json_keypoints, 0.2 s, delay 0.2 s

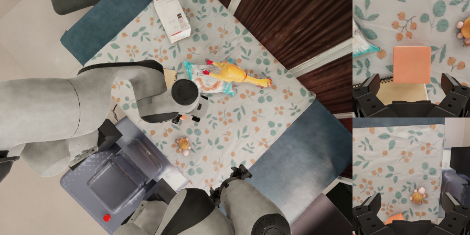R 334 -244 315, 2 2 -100, -100 -1 -2, 85. L 413 30 133, -1 0 -100, -90 -43 0, 85. Camera 332 -28 974, 4 5 -100, 73 -69 0
{"right": {"points": [331.2, -246.9, 434.5, 386.3, -243.6, 315.7, 281.3, -244.2, 313.5]}, "left": {"points": [413.6, 29.2, 253.2, 365.6, 7.1, 133.4, 460.2, 52.5, 133.0]}}

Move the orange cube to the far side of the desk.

{"left": {"points": [411.5, 29.5, 228.3, 363.7, 7.6, 108.3, 458.4, 52.8, 108.2]}}
